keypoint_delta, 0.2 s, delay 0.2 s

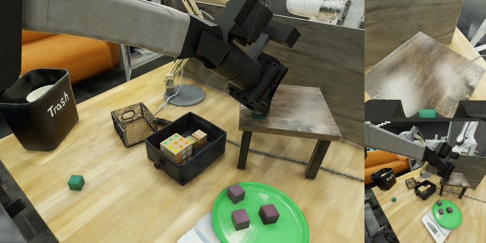R 163 304 441, 70 61 36, 47 -1 -88, 22. Camera 468, -1 60 80, 100 2 0

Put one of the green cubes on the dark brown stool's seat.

R500499500494500515510500483
